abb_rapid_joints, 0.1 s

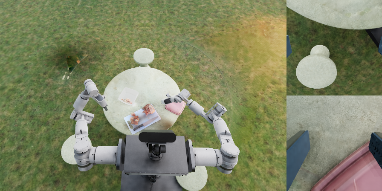R joints -33 80 29 -67 37 68 27, 586 -144 42, 47 18 -86, 37 -93 0, 61. L joints -142 -67 123 -106 -63 131 -15, 415 417 231, -5 -4 -100, -65 -76 6, 94. Camera -121 42 1355, 50 3 -87, 2 -100 -2
T_ROB_R: MoveAbsJ [-33.3,80.4,29.2,-66.9,37.3,68.0,27.2], vmax, fine, tool0;
T_ROB_R: g_MoveTo 60.6;
T_ROB_L: MoveAbsJ [-142.4,-66.6,123.1,-106.0,-63.3,131.4,-15.3], vmax, fine, tool0;
T_ROB_L: g_MoveTo 94.0;

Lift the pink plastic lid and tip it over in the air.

T_ROB_R: MoveAbsJ [-33.5,80.7,29.1,-66.2,37.2,67.5,27.1], vmax, fine, tool0;
T_ROB_R: g_MoveTo 19.2;
